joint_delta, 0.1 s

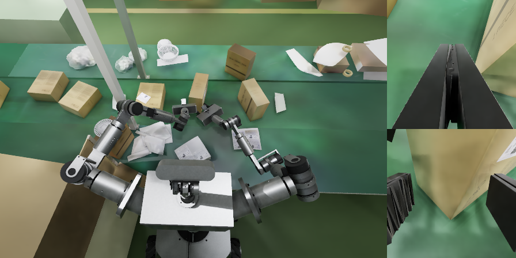R joints 134 -96 -94 -69 14 47 -10, 579 -37 86, 72 45 -52, 59 -79 14, 63. L joints -15 93 44 -68 -69 52 -124, 599 75 91, 71 10 -70, 15 -99 0, 0. Camera -190 -36 1198, 48 3 -87, 4 -100 -2

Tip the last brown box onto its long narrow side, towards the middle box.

R494502501489500507501498 L495493499486505502492500
